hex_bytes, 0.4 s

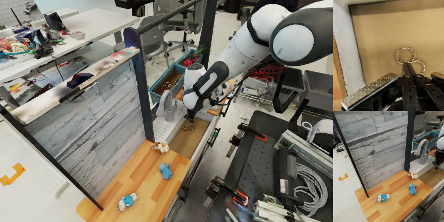R 143 724 636, 7 100 -1, -58 3 -81, 1. Camera 800, 0 71 70, 100 0 0

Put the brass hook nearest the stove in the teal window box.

800804802800800800FFD
